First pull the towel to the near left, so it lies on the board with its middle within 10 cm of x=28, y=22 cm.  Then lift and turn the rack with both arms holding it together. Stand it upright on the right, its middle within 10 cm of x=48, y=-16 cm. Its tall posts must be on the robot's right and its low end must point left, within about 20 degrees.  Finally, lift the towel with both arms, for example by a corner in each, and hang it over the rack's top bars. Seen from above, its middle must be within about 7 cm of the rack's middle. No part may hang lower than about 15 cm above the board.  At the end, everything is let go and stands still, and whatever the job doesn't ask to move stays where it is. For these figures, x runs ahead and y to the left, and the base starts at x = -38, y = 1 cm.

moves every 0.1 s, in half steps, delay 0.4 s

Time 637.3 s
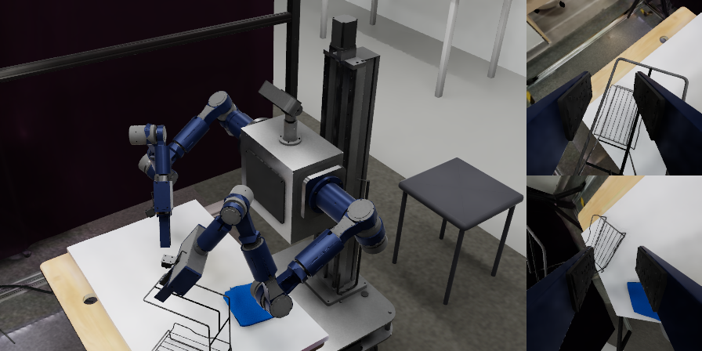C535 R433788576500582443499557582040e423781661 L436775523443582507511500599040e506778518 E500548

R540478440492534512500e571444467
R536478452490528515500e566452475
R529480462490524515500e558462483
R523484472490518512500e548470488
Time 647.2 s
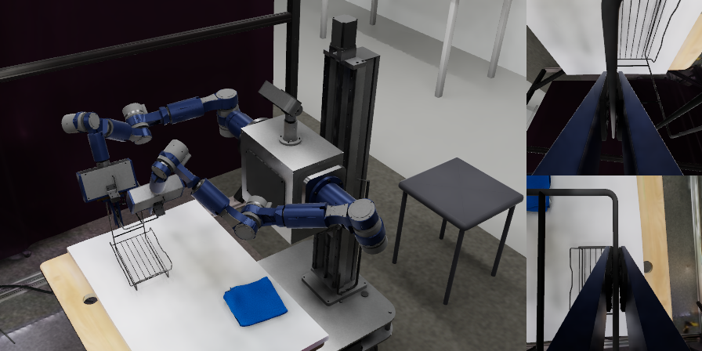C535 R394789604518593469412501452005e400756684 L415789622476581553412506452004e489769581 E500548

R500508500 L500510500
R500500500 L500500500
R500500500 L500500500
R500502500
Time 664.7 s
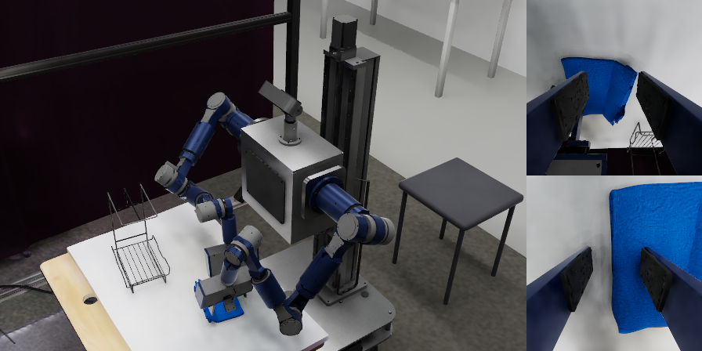C535 R478848590506598484406501467045e434792657 L468833564483593533411500455046e517821542 E500548

R500500500
hold
hold
hold
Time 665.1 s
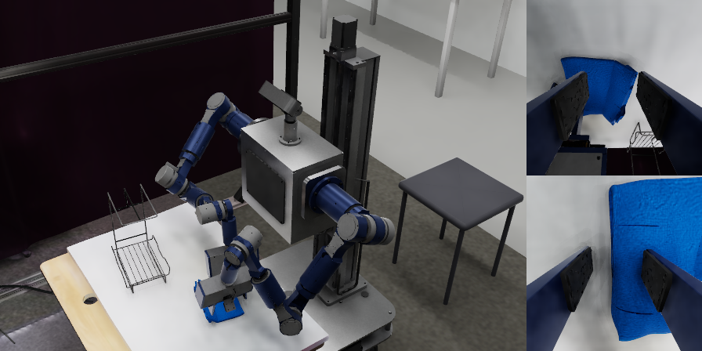C535 R479849589506598484406501467045e434793658 L468833564483593533411500455046e517821542 E500548

R500502500
R500502500500500500460
R500502500500500500460
R501502503500500500478
R496504502502502501491
R497500501502502501492
R496500502500500500492
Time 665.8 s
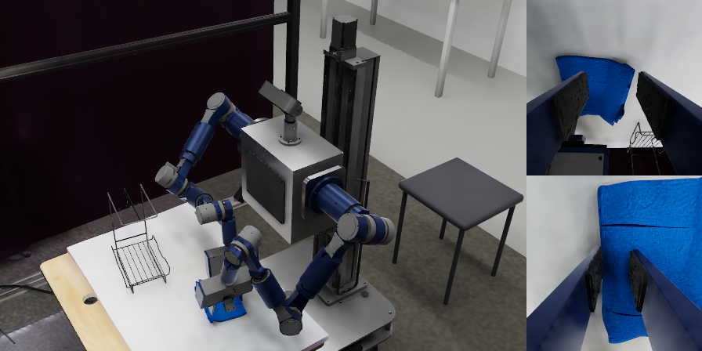C535 R480849589507598483406501466009e434793658 L468833564483593533411500455046e517821542 E500548

R499490502
R499478502
R500484500
hold
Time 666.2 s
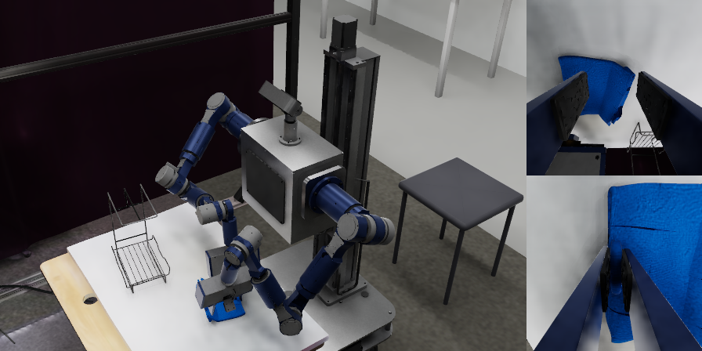C535 R479849589507598483406501466009e434793658 L468833564483593533411500455046e517821542 E500548

hold
hold
hold
R531498508503500492492 L496510514
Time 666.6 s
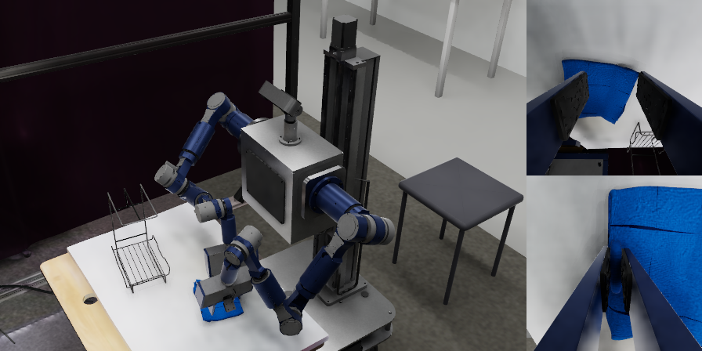C535 R478848590506598484406501467009e434792658 L468833564483593533411500455046e517821542 E500548

R560498514505498484492 L492518528
R549498512506498487492 L495516523
R549498512506500487492 L493516522
R561498515505500484492 L491518525
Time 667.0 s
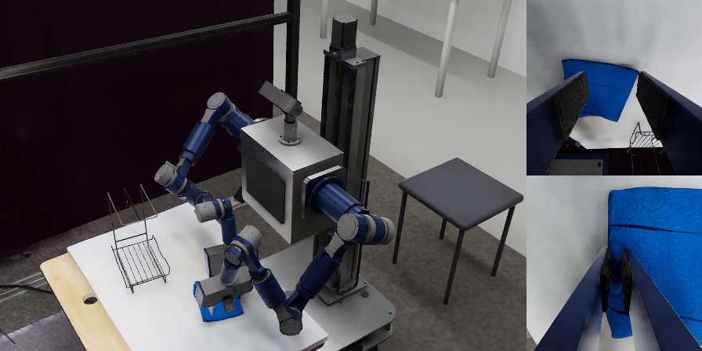C535 R482847591510598485406504467009e435793657 L467834566483593533410500456046e518822543 E500548

R552496514504498486492 L493514522
R525498506502498494516 L498508511e499506521
R504500500501500498516 Le499504516
R500500500500500500506
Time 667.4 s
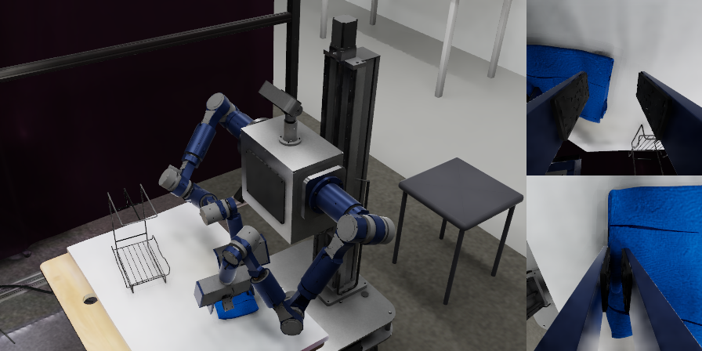C535 R493847593519597489407514466009e438794656 L466838570483593533410500456046e519823545 E500548

hold
hold
hold
R496482500500500500522 L498504506
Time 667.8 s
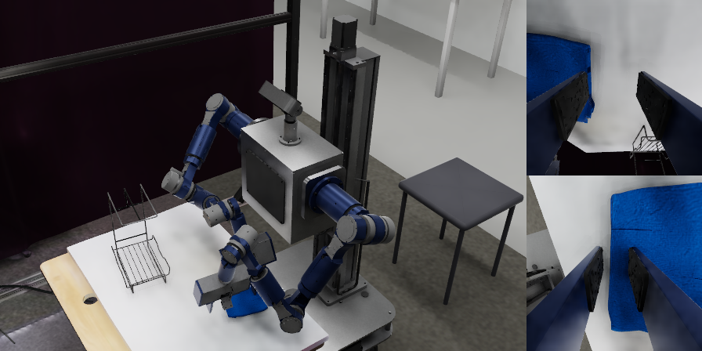C535 R496847594522597490408518466024e440796656 L465839572483593533410500455046e519824548 E500548

R494466498500500500522 L495508511
R497468498500500500506 L496508510
R491478499 L497504508
R487482499 L498502506e497504519
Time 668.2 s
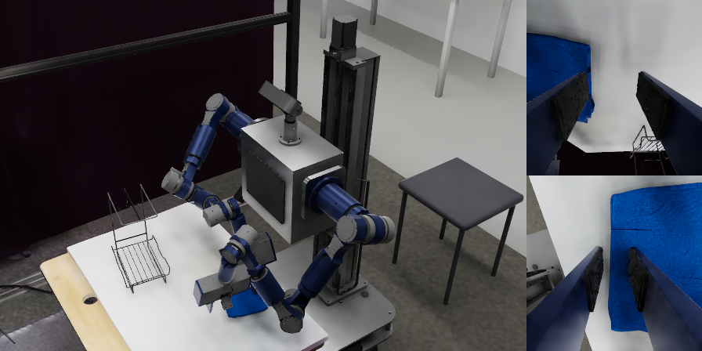C535 R496846595522597490408518466040e440795656 L465839572483593533411500455046e519824548 E500548

R487486499 L500502504e498504522
R491490499 L500502504
R493492500 L499502502
R493492500 L499502502
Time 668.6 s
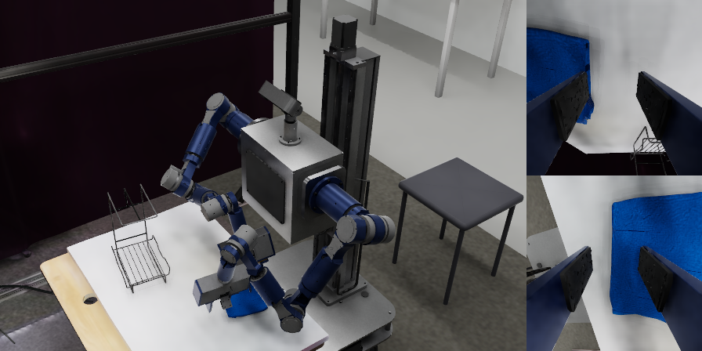C535 R494840594523597490408518466045e439793655 L464840574483593533410499456046e519825549 E500548

R494492498 L499502502
R494492498 L499502502
R493492500
R496494500 L501500503
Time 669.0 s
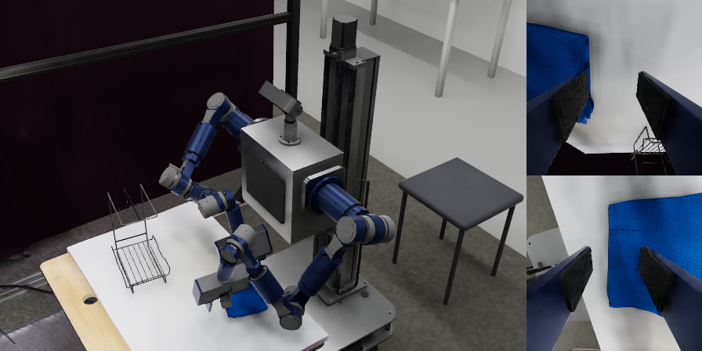C535 R493838594523597490408518466045e438791655 L464840574483593533411500455046e519825551 E500548

Le499502513
Le498502511
hold
hold
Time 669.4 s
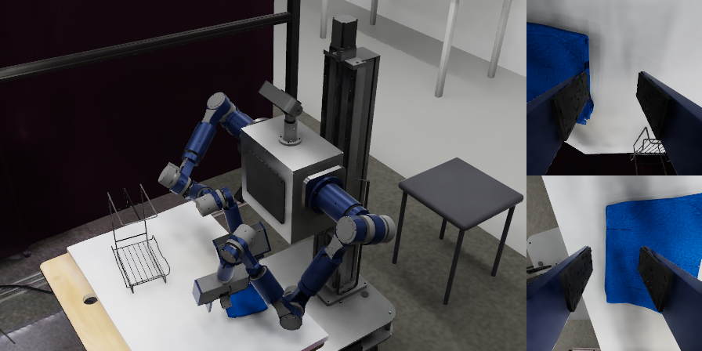C535 R491836594523597490408518466045e438791655 L464841575483593533411500455046e519825552 E500548

hold
R473506509496504507500 L522498510502510501500
R452512517492506512500 L541496517503516502500
R452512517494504513500 L540498516503514499500
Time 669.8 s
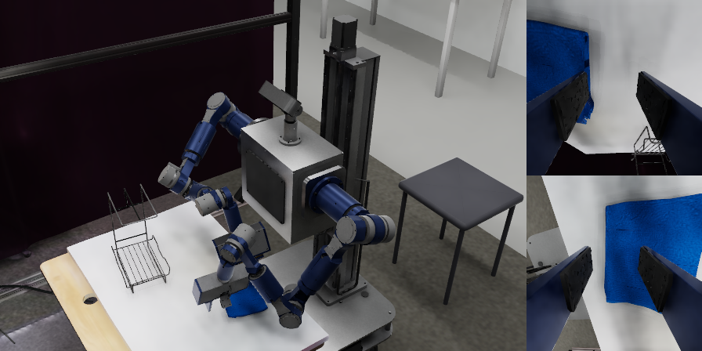C535 R491836594523597490408518466045e436791656 L464841575483593533411500455046e519826553 E500548

R461508513495504511500 L532498513503510499500
R469506511496504507500 L526498512502508501500
R476506508497504505500 L521498511502508501500
R480506506497504505500 L518498509502506501500
R482504505497502505500 L516498505e506502487
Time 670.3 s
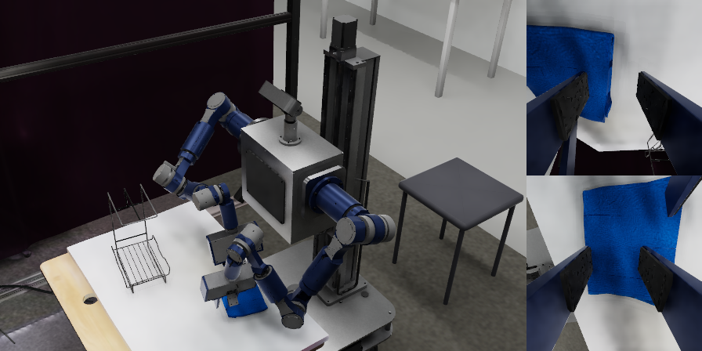C535 R482838597514598485405509469045e432792659 L472840578486592537407500464046e521828555 E500548

R485504505 L511498505500504500500e506500483
R489502502499502502500 L508500503
R491502504498502503500 L508500503
R491502504 L508500503500502500500
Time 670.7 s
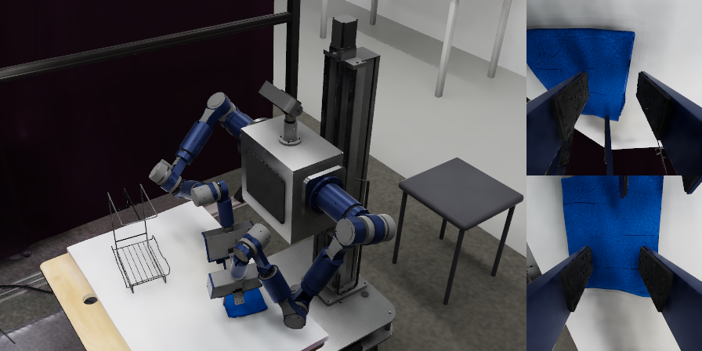C535 R477839598510598482405504470045e428793661 L476839581487591539405500468046e522829555 E500548

R491502504 L507498504500504500500
R492502502501502503500 L507498504
R494502501 L503500502e504500490
Le503500488
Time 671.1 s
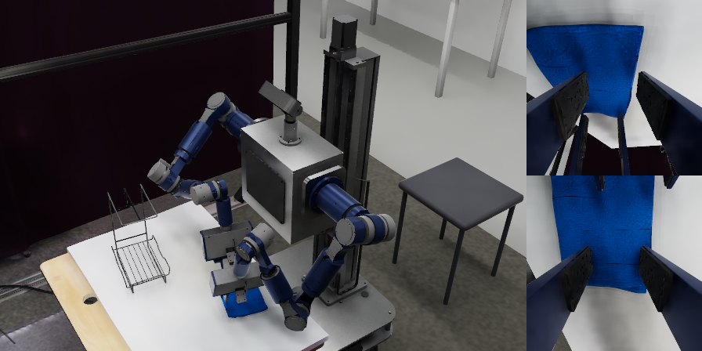C535 R475840599508598481404502471045e427793662 L478839581487591539405499470046e523829554 E500548

hold
hold
hold
R500504500 L500504500
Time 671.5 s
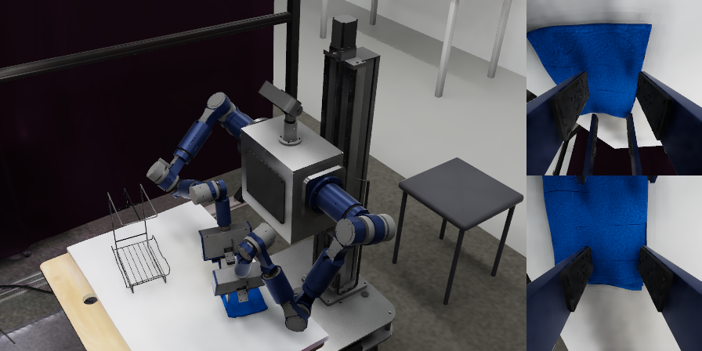C535 R474840599507598481404501472045e426793663 L479839582488591539404500471046e523829553 E500548

R500508500 L500508500
R500508500 L500508500
R501508498 L500508500
R500510500 L500508500
R500510500 L500510500
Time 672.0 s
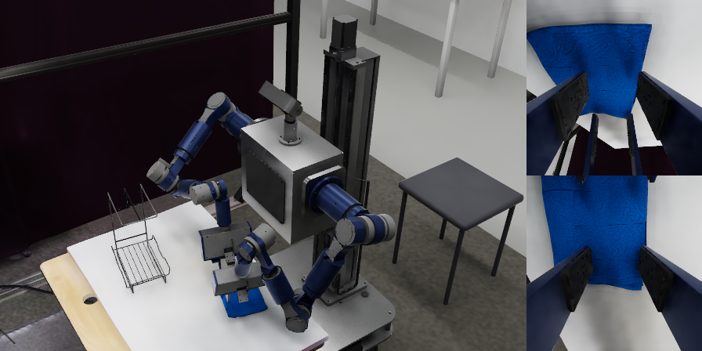C535 R474840599506598481404501472045e426794663 L479840582488591539404500472046e524829553 E500548

R500510500 L501510498
R500510500 L501508498
R500510500 L500508500
R500510500 L500510500
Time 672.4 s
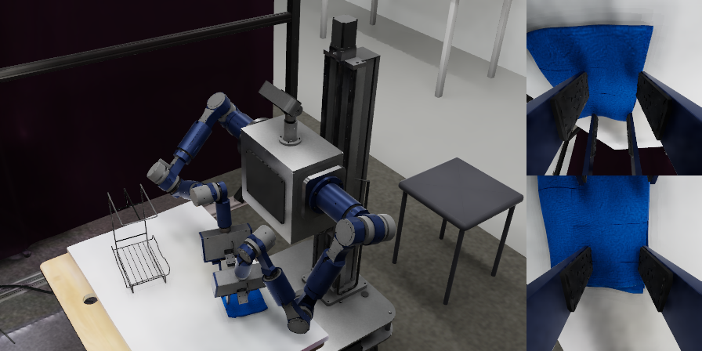C535 R474842599506598481404501472045e426794664 L479842582488591539404500472046e525830552 E500548

R500510500 L500510500
R500508500 L502508501
R500508500 L500508500
R500510500 L500510500
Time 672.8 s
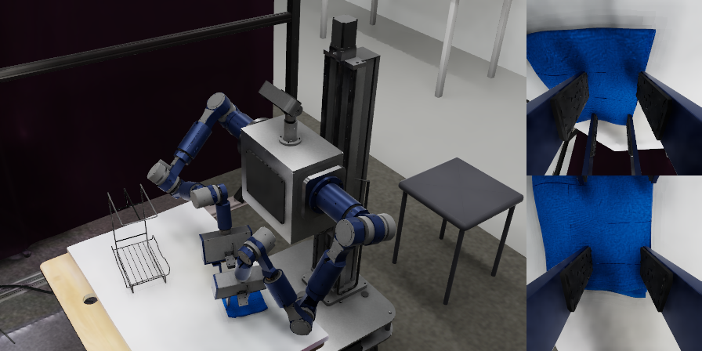C535 R474844599506598480404501472045e426795664 L479843582488591539404500472046e527831552 E500548

R500510500 L500510500
R500510500 L500510500
R500510500 L500510500
R500508500 L500510500
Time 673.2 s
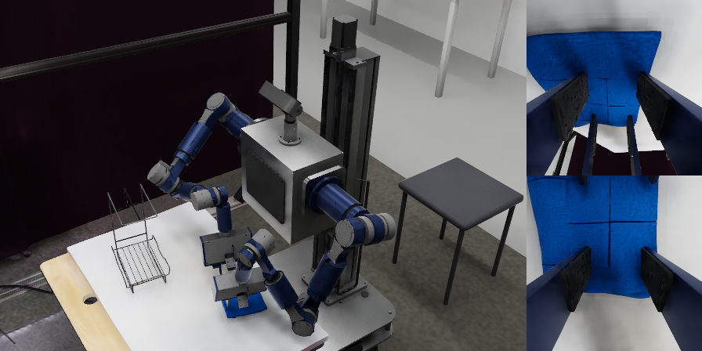C535 R474846599506598480404501472045e426796665 L479845582488591539404500472046e528832551 E500548

R500510500 L500510500
R500500500 L500500500
R500500500 L500500500
hold
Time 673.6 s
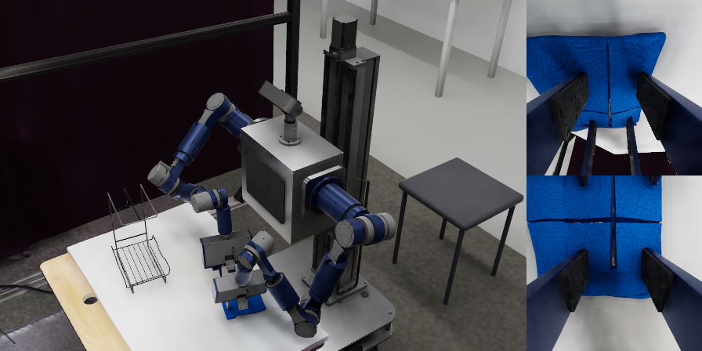C535 R474848599506598480404501472045e426797665 L478847582488591539404499471046e530833551 E500548

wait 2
R500502500 L500502500
R500502500500500500460 L500502500500500500460
R500502500500500500460 L500502500500500500460
R499502502500500500476 L501502498500500500476
R496504502500502500491 L504502498498500499492
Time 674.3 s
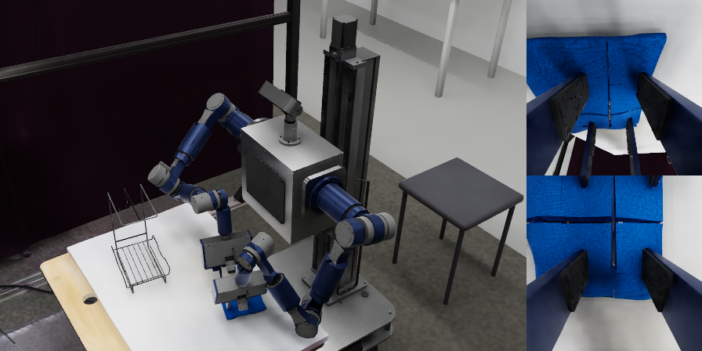C535 R474848599507598480404501472035e426798665 L478848582487591540404499471035e531833551 E500548

R499500502500500500491 L503502499498500499493
R499500502502500501491 L503502499501500498493
L503502499501500498493
R499490502 L503490499
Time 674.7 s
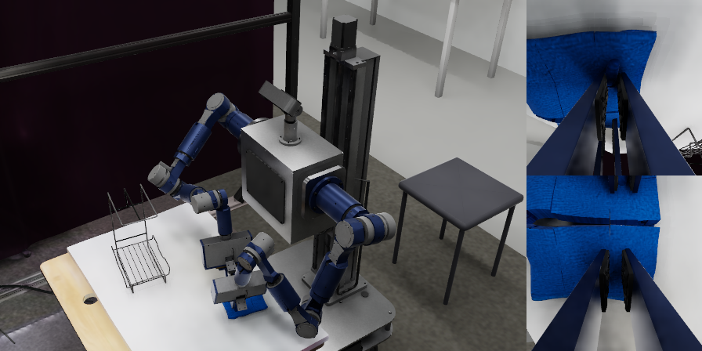C535 R474848598507598479404501472010e427798665 L477848582486591539404498471008e531833551 E500548

R499478502 L501476498
R501486503 L501484498
R502496501
hold
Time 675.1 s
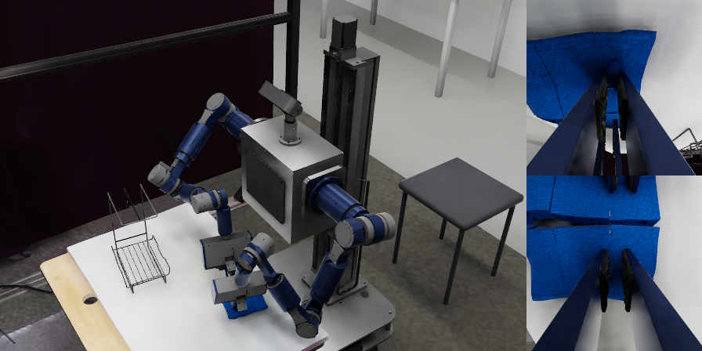C535 R474848599507598480404501472010e427797665 L478847582487591539404499471008e530833551 E500548

hold
hold
hold
hold
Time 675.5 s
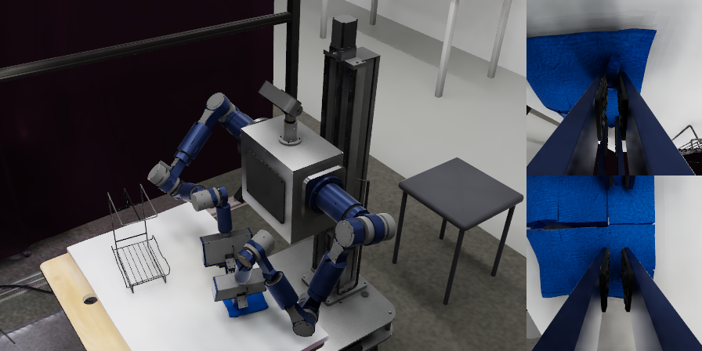C535 R474846599507598480404501472010e427797665 L478845582488591540404500472008e528832551 E500548

hold
R493452500496500514491 L491452504495500516493
R483404501492502528491 L483404508491502530493
R473394516492502528491 L470396521493502526493
R464404534493500522491 L459402535493502522493
R455412545495500516491 L453410548495502518493
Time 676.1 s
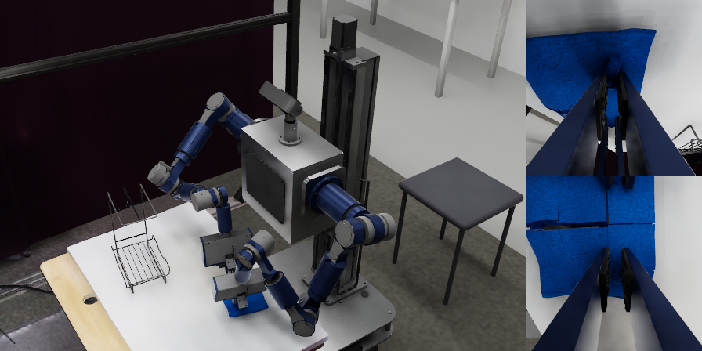C535 R473843599502598480404497473010e427793663 L478842582484591538404495472008e525830552 E500548

R451416551497502512491 L448414555496502514493
R447422554496502510491 L446420555498502511493e436434559
R445426553497500508491 L443424556499502509493e446436563
R441430555497500508491 L442426558497502508493
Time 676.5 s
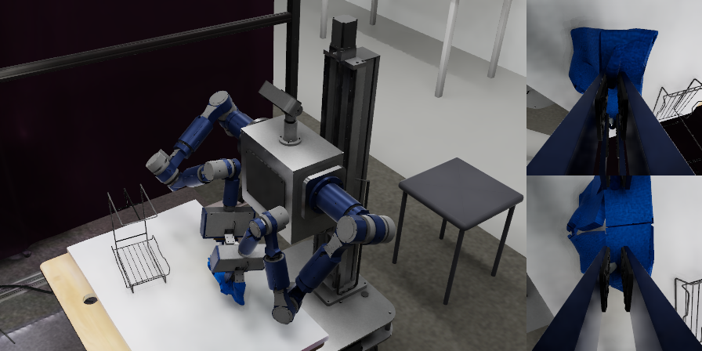C535 R465819607484595475406478474010e424780659 L469819590468589533406477473008e510818559 E500548

R439430554497502508491 L440428557497502508493
R438430553497502508491 L438428556499502509493
R437432554498502506491e449438546 L437430554497502508493e473432554
R435432553498502506491e445428560 L434430555497502508493e478432557
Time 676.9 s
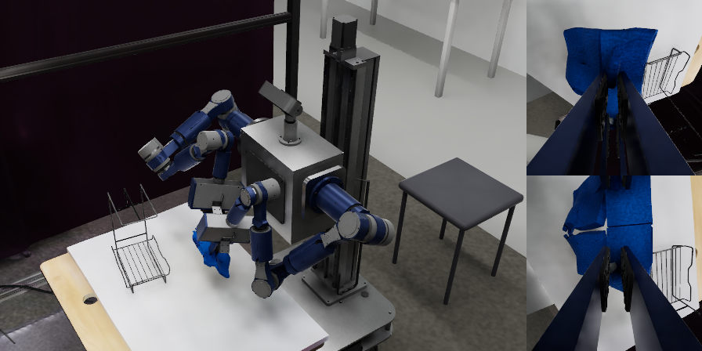C535 R454805618479594473407472475010e418772663 L458805601464588532408471475008e499805568 E500548

R431432553497502508491 L435428558499502509493
R429434552496500510491 L431430553498502511493
R428432549496502510491e456434584 L429430552498502511493
R427434551498502511491e457428596 L429432552498502511493
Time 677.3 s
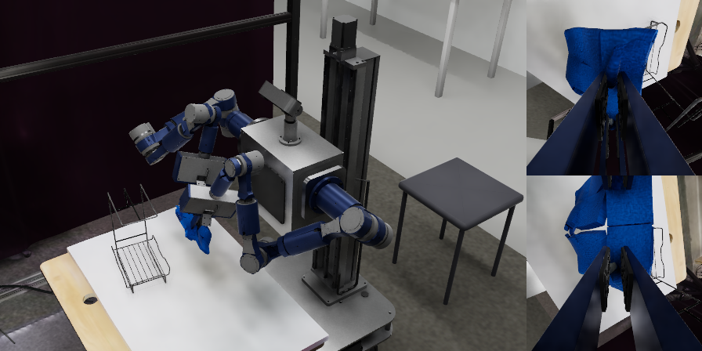C535 R440791630474593473409467477010e409761671 L445789613460586532409466477008e493790575 E500548

R426438552497502512491 L429436552497502512493e497426531
R458464528497502508491 L460464529497500508493e499458523
R490492505e495486518 L493490507
Re498492511
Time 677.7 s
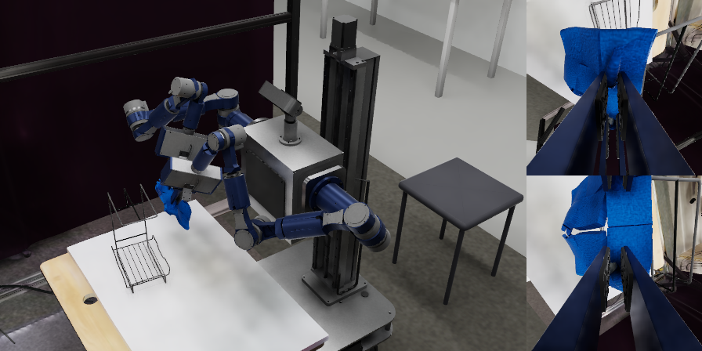C535 R423774642466589471412458477010e400749686 L427774625453583531412458478008e489775582 E500548

hold
hold
hold
hold
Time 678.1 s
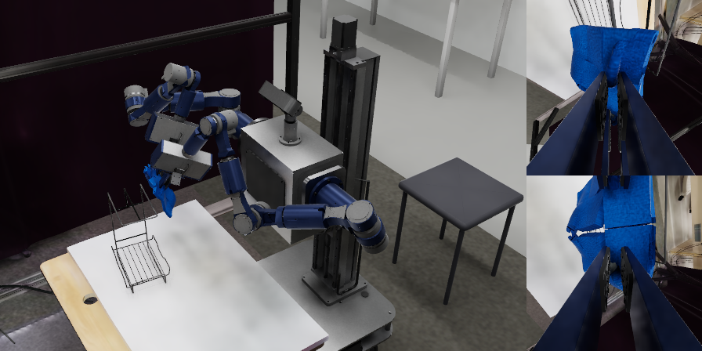C535 R419772644463588470413456479010e398744694 L424770628451582530413455479008e489769584 E500548

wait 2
R474502488 L473502487
R447504476 L445502475
R445504475 L446502473
R446508477499502502491e490504534 L448508474499500502493
